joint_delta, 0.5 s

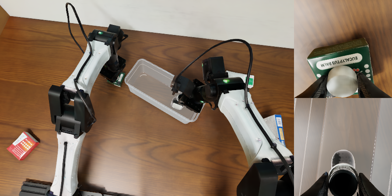R joints 13 114 87 -49 -22 -57, 405 -91 103, 13 41 -90, 95 -31 -1, 28. L joints -7 149 135 -78 1 -71, 492 192 38, -2 0 -100, 89 -45 -2, 30. Camera 156 13 777, 33 4 -94, 13 -99 1

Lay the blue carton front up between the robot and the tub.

R501508498501508504524 L500498502502499500535
